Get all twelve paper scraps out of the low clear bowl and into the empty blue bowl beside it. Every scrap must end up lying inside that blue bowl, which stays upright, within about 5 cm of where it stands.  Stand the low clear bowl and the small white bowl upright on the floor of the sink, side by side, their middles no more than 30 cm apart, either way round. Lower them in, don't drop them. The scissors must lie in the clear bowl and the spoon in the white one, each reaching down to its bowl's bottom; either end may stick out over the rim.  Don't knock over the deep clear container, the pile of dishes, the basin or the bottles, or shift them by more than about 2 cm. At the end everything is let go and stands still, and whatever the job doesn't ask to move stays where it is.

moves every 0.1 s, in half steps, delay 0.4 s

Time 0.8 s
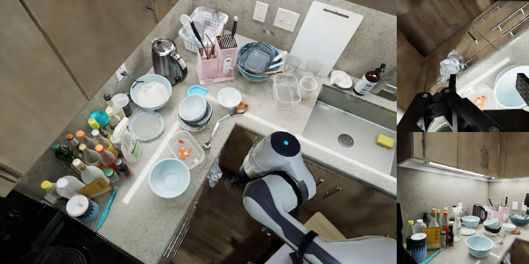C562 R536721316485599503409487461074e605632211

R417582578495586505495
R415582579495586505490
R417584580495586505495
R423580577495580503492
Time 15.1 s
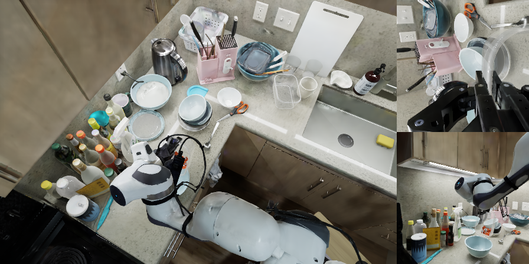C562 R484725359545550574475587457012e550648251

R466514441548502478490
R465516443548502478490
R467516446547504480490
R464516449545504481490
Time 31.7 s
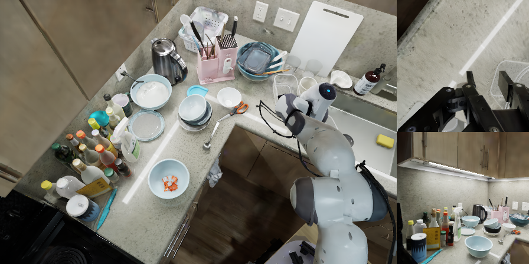C562 R607765415492594532478467592036e587661287

R358510559513504499500
R380512561511504498505
R397512565511504496505
R422510565511504496505
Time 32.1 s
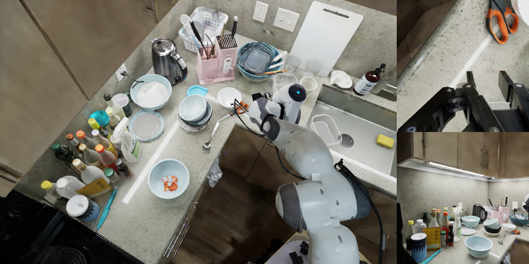C562 R578765418489592537479462590036e578662286

R439508562509504496500
R461506557507504495500
R474504554508504493500
R490504547505504495500
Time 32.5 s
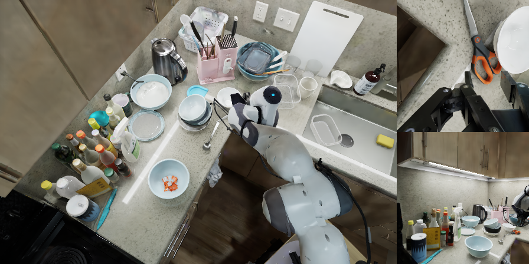C562 R556766421487591540479458588041e570665286

R499502541505504495500
R506502538505502495500
R509500535505502495500
R509500535505502495500
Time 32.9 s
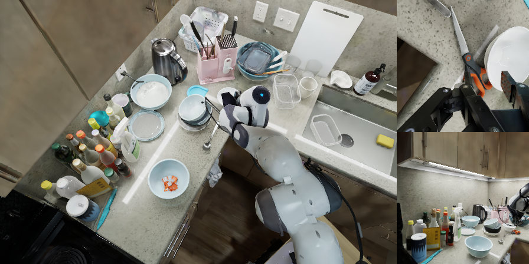C562 R548767423487590542480457588041e566669287

R507500534505502495500
R503498531505502497500
R498494526
R494490519
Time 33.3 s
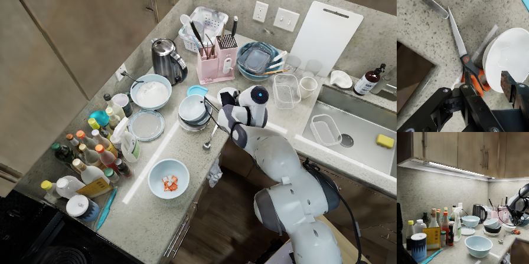C562 R547767425488590542480456588041e566670288

R493488513
R497488505
R500494498
R501498494
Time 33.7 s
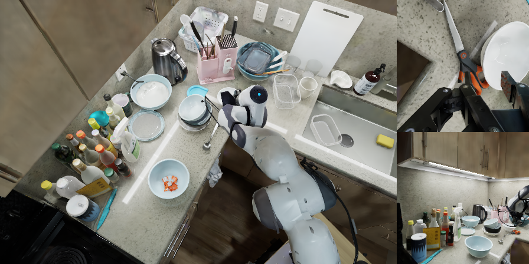C562 R549769427490590543480456587041e565673289

R502500492
R502502492
R502502492
R502502492
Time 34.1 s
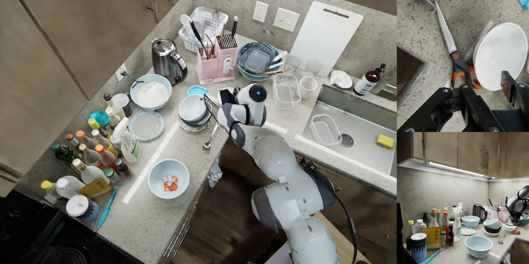C562 R548767430490589545480454586041e565674290

R502502492
R502500492
R501500494
R499498494
R499496496
R499496496
R499496496
R499496496
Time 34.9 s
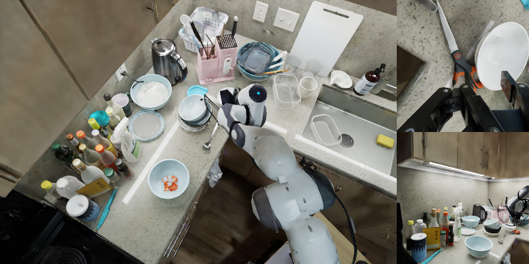C562 R548768429490589545480454587041e565674290

R499496496
R498498498
hold
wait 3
R497514505
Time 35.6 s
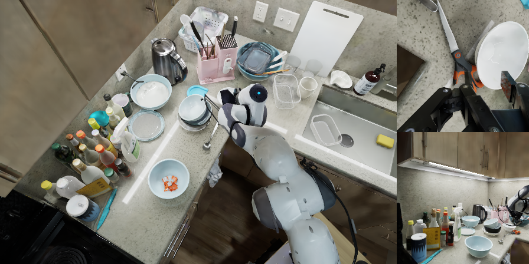C562 R549767429490589544480454587041e565673289

R495526511
R493542521
R495558532
R495566542
R495564550
R497558553
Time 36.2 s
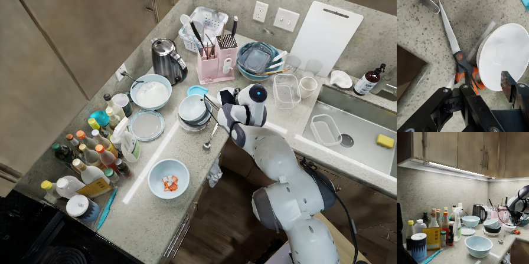C562 R548768428490589544480455587041e565673289

R495546550
R496538546
R495532542
R493528539
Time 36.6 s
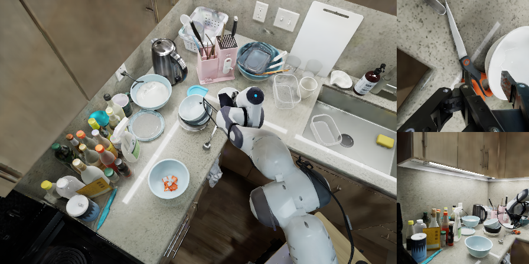C562 R547776429490590542479457588041e565678292

R494528538
R494530536
R495530534
R495526530
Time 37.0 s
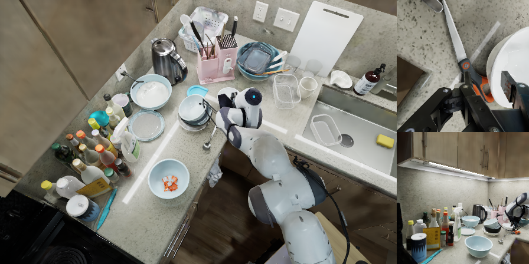C562 R547780432490590543478456587041e565684294

R496520528
R497516524
R497512522
R498512520
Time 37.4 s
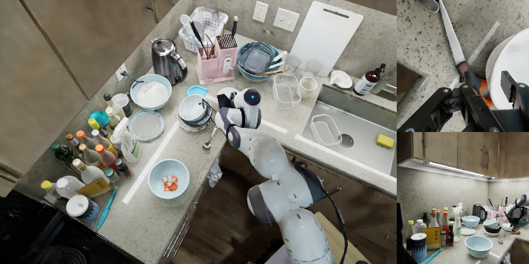C562 R547783434490590543479456587041e565687296

R498512520502502502460
R498510520502502502460
R496504518502502502462
R493498513502500500472
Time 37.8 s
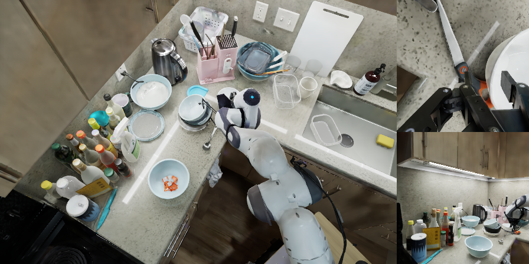C562 R547783435490590543479456587041e565689296

R494494507502500500482
R496494501502500500492
R498496498500500500495
R500496498500500500495
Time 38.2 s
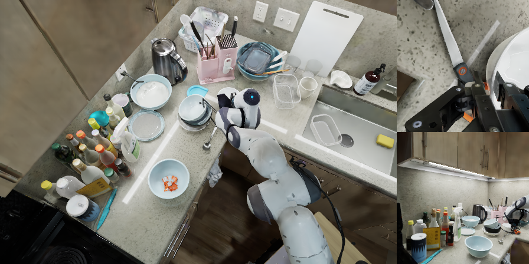C562 R547786436490590543480456587013e566691297

R500496498500500500495
R500496498
R500496498
R500496498
R500496498
R500496498
R500496498
R500496498
R500496498
R500496498
R500496498
R500496498
R500496498
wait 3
R501502496
R501502496
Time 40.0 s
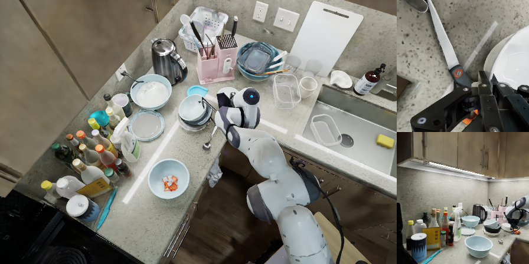C562 R546785437490589544480455587005e566693298

R501502496
R501502496
hold
hold
hold
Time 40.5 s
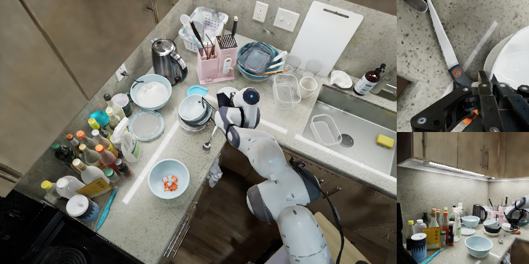C562 R546785437490589544480455587005e566692298

hold
hold
hold
R504488501
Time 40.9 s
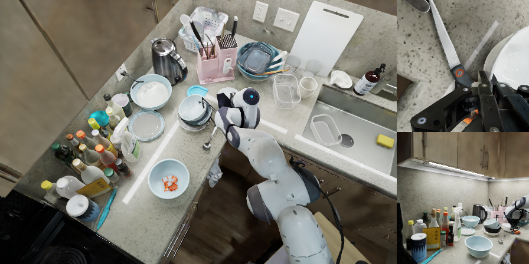C562 R546785437490589544480455587005e565692297

R506474501
R513446499
R515422497
R516392493498504500495
R517370489498508500495
R522368484498514500495
R527376479498518502495
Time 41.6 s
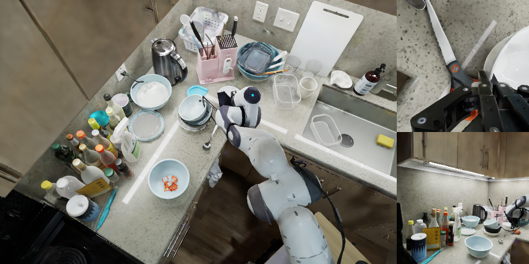C562 R547781438490589545480454587005e566689297

R553406473496522499495
R577436468496526499495
R614468458497532497495
R638490451497534497495
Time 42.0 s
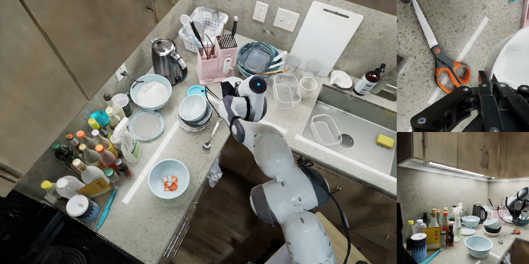C562 R550762438491588546483453587005e566680293

R660500443497538497495
R672500444501540496495
R677498443503542497495
R677494443505542497495
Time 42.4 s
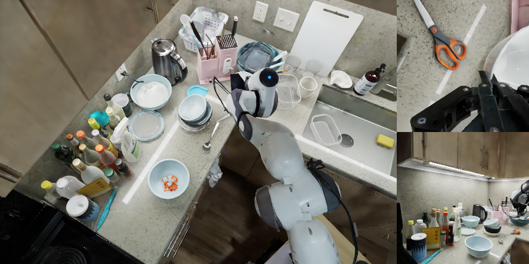C562 R559751435495589546492454588005e567671289

R674492444504542499495
R673490448506542499495
R672488452506542499495
R673488458506542499495
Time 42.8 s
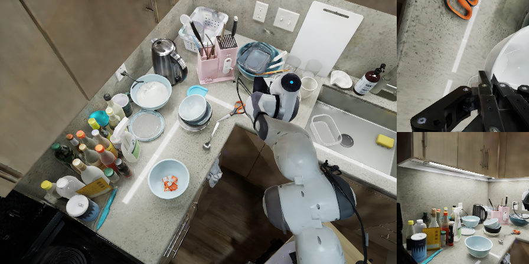C562 R590752426506590543512457590005e571663285

R672486462506542499495
R673486467509540498495
R673484469509540498495
R674484471509540498495
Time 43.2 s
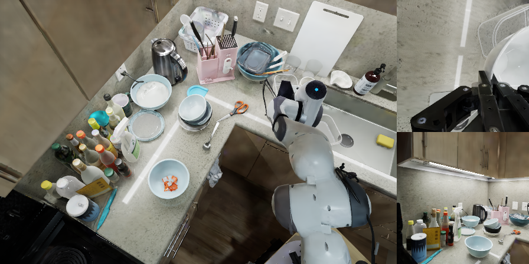C562 R618753415515591539530458585005e576659283

R676484473509540498495
R679486478507540495495
R683490479505540495495
R684494483503540495495
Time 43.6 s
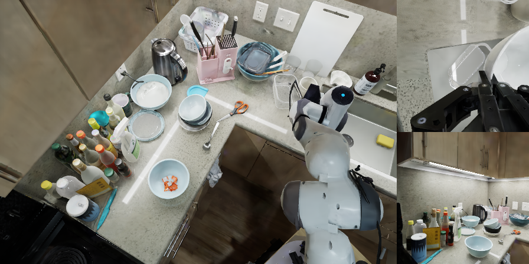C562 R646753405523591535548458577005e582657283

R685502488503540495495
R688508494503540495495
R676534502501538494495
R664556508501536494495
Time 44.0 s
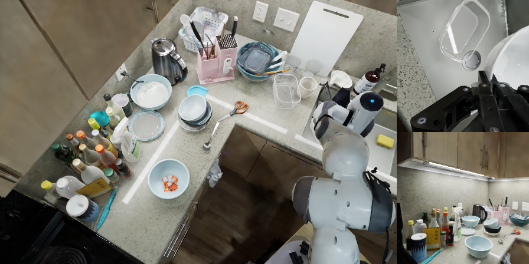C562 R670751397529590532561457566005e588657284

R635588522499530494495
R610612532499526494495
R576636545501520494495
R554650551501516494495
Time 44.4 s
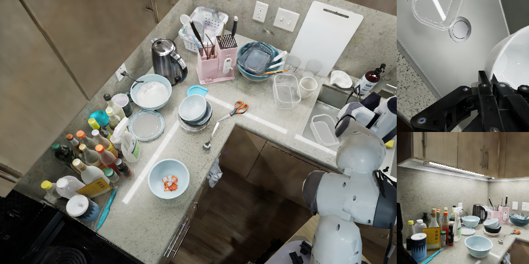C562 R700753387535590525575457550005e598664289

R536656557503510495495
R530656560504508493495
R526646559506506493495
R524636557506504493495
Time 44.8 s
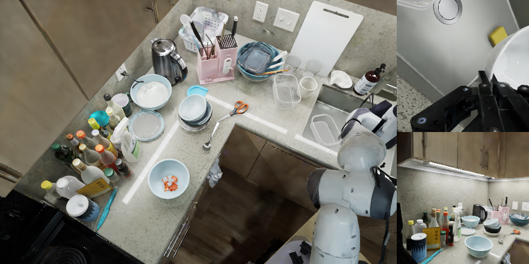C562 R715767383538591518582458539005e606676295

R523616554508504493495
R521600552508502493495
R518576549507500495495
R512558546509500496495
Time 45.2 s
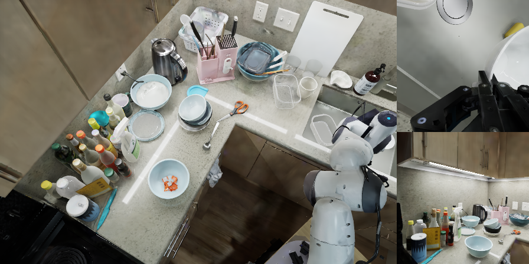C562 R717789385539591514584458536005e610691300

R509540541509500496495
R508528539509498498495
R505522534507498497495
R505520532507498497495
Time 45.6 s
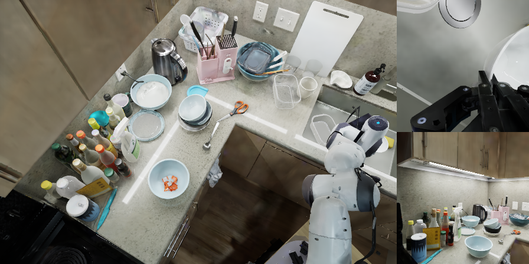C562 R719800387541590513584457534005e613701302

R504520529507498497495
R504522528507498497495
R504520528507498497495
R503510525505498497495
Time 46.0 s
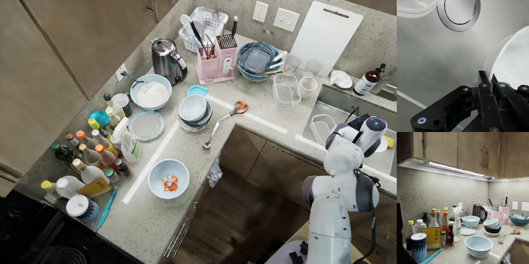C562 R720803388541590513584457533005e615705302

R501500523
R498492518
R498488510
R500490502
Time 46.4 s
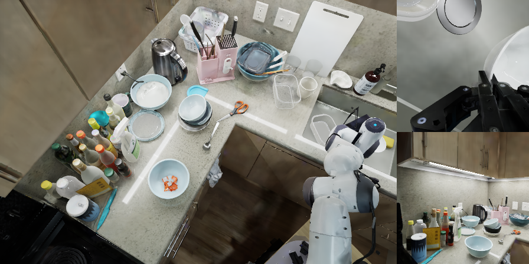C562 R720806389542590515584456532005e616707301

R501496494
R500498492
R500498492
R497500493
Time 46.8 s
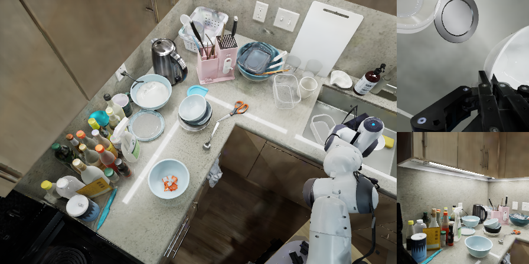C562 R720806393542589517583454532005e617709301

R495500495
R495500495
R495500495
R495500495
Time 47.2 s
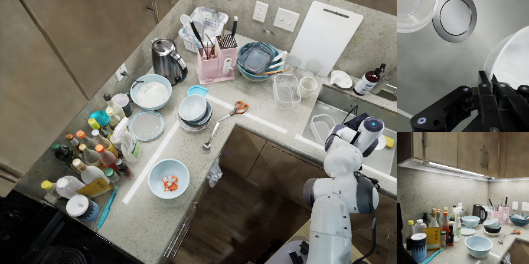C562 R721805393543589517583454532005e617709301

R495498495
R495498497
R495498497
R494496499
R494496499
R496496499
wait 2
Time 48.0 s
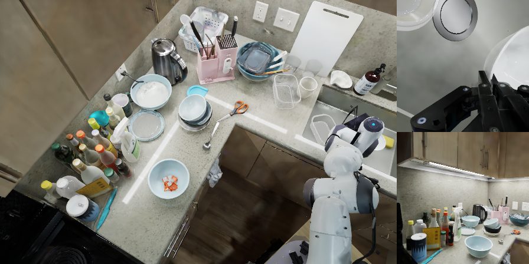C562 R721806392543589516583454532005e617709301

hold
hold
hold
hold
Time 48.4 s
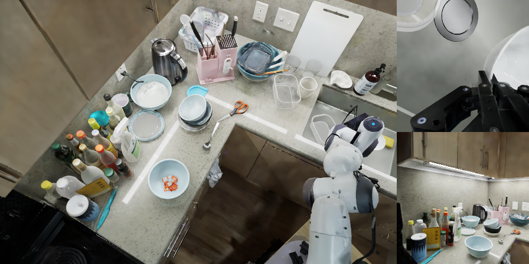C562 R720805392543589516583454532005e617708301

hold
R500524500
R500546500
R502564500
R508572502
R513568507
R517558514
R518548518505498495495
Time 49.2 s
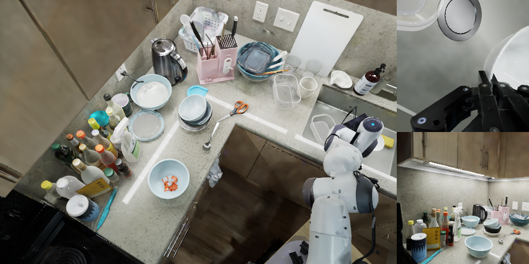C562 R719806392542589516583455532005e617708301

R518534518507498495495
R516530520507498495495
R516528520507498495495
R516528520507498495495
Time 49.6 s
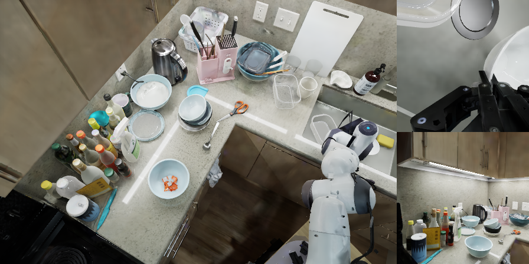C562 R718815389541590513584457533005e617713301

R515532518507498495495
R515534516505498495495
R515528516505500495495
R515524516505500495495e525532487
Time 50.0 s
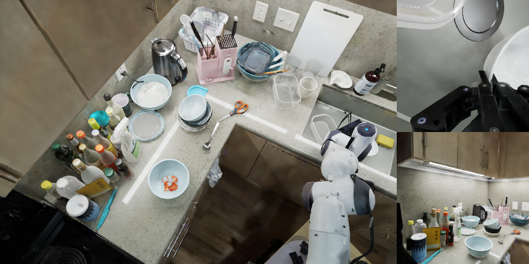C562 R718818390540590514584457533005e619716301

R515518516507498495495e523528489
R515514516507498497495
R515510516507498495495
R513508515507498495495
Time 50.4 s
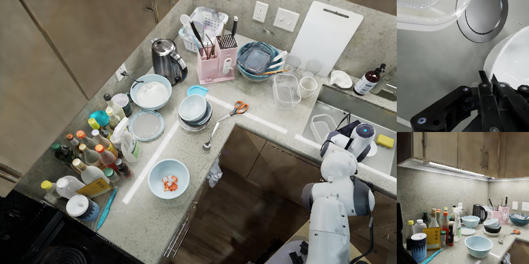C562 R718821390541590513584457533005e620718300

R511510515507498495520
R508512510505498497520
R505510507502500498519
R500508502500500500509
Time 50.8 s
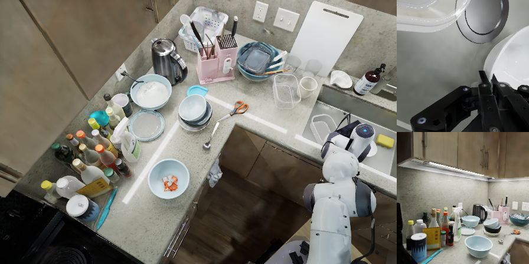C562 R719821390541590514584457533005e621719300

R498506500
R497502497
R497500497
R499500496
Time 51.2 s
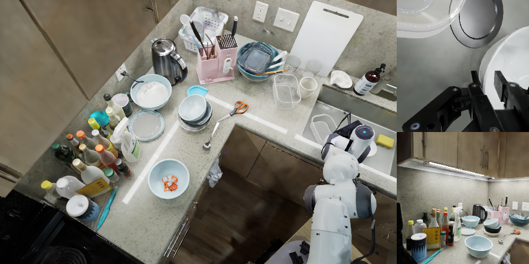C562 R721822392542589517583455533025e622721299

R499500496
R499500496
R499500496
R499500496
R499500496
R499500496
R499500496
R499500496
R499500496
R499498496
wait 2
R493486496
